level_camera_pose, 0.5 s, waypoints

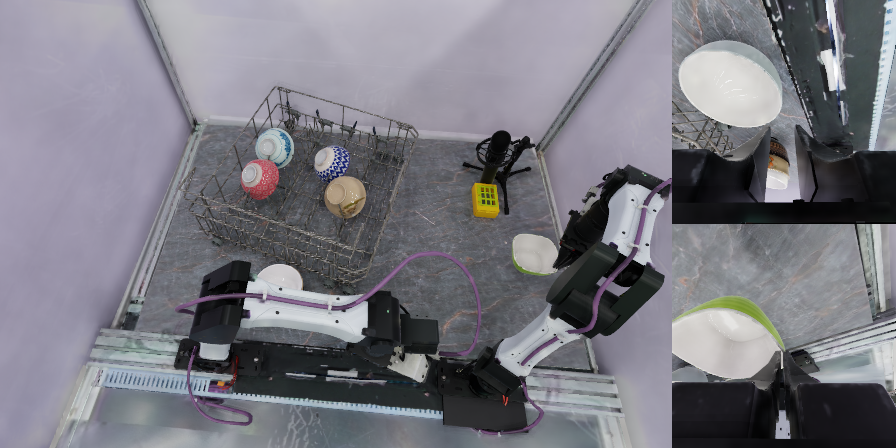R 520 785 367, -2 100 -2, 82 0 -57, 3. L 58 826 199, 4 99 9, -41 10 -91, 24. Camera 940, 1 86 51, 100 -1 0
R630696342498600498582500443003 L515707300504599509459510409024

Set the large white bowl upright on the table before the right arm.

R630697342498600498582501443000 L515720301503599511458511410024
